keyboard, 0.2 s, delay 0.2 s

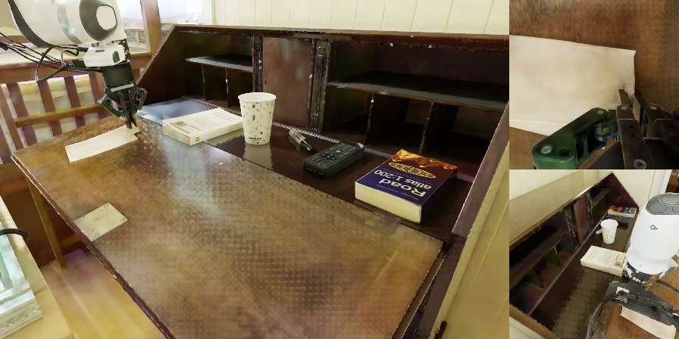R -347 275 828, 5 100 6, 68 -8 73, 9. Camera 289, 0 45 89, 100 1 0

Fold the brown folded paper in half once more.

> x8
